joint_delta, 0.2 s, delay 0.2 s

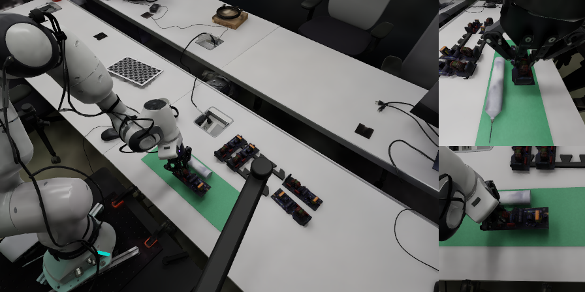R joints 54 30 -37 -151 28 168 82, 401 10 91, 0 -22 -98, -100 -2 0, 23. Camera 145 -435 977, 41 39 -82, 69 -73 0

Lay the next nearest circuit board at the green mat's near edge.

R467519582491540540513477
